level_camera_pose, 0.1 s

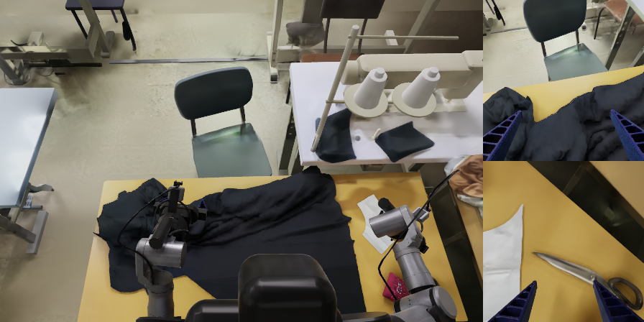R 628 1234 339, 62 79 5, 55 -38 -74, 65. L -186 1062 438, 10 57 81, 99 2 -14, 103. Camera 1317, 0 88 48, 100 0 0
R657809335562579505555462426065 L454766360510557581599502486103

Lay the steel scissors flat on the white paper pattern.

R659808328560580495533469411077
